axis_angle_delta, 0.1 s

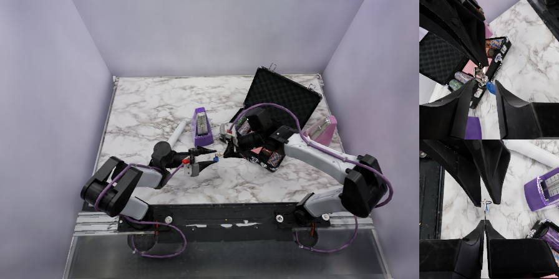R 208 -8 161, -2 84 -54, 100 1 -1, 2. L 204 36 149, 2 -100 0, -81 -1 -59, 34. Camera -171 60 941, 50 -1 -87, -2 -100 0

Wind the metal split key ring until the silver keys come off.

right gripper: 0.0
left position: 0.0 0.0 0.0; gripper: 3.3
